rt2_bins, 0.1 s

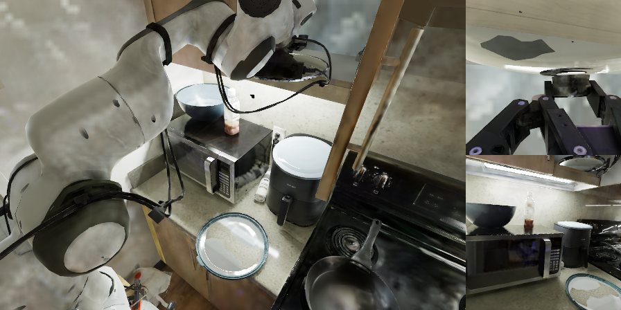R 699 -61 716, 89 18 -42, -22 97 -4, 40. Camera -5 -322 883, 68 42 -61, 53 -85 0

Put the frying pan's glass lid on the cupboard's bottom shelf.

0 139 127 126 129 131 124 255
